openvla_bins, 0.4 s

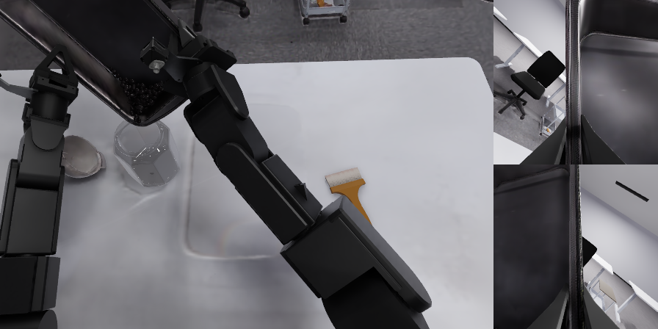R -103 -209 539, -39 -87 31, 75 -50 -43, 12. L -338 -203 629, 5 -97 24, 64 -15 -75, 12. Camera 720, -3 -46 -89

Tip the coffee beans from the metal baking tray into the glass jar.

127 133 123 138 130 128 0 126 131 125 138 128 127 0
